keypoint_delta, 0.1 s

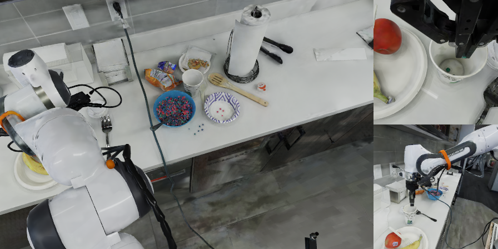R -425 889 469, 0 100 0, 68 0 74, 7. Camera 1037, 0 89 45, 100 0 0

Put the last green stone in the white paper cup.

R491504506503499503495500493
